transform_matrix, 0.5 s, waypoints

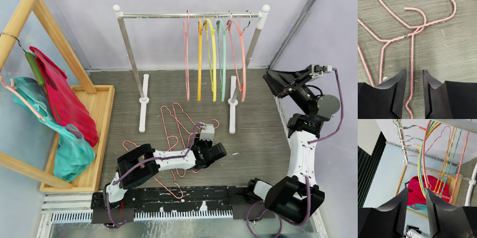R 336 -291 437, 79 57 22, 31 -7 -95, 31. L 242 -103 38, 79 -13 -60, -16 -99 1, 28. Camera -86 28 947, 46 -2 -89, -3 -100 1
right matrix: 0.524 0.307 0.795 0.336 -0.821 -0.066 0.567 -0.291 0.227 -0.949 0.217 0.437; gripper: 0.031
left matrix: 0.595 -0.160 0.787 0.242 -0.090 -0.987 -0.133 -0.103 0.798 0.008 -0.602 0.038; gripper: 0.028

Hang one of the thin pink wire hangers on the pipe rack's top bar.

right matrix: 0.525 0.305 0.795 0.336 -0.821 -0.065 0.567 -0.291 0.225 -0.950 0.216 0.437; gripper: 0.032
left matrix: 0.599 -0.163 0.784 0.241 -0.093 -0.987 -0.134 -0.099 0.796 0.007 -0.606 0.020; gripper: 0.027
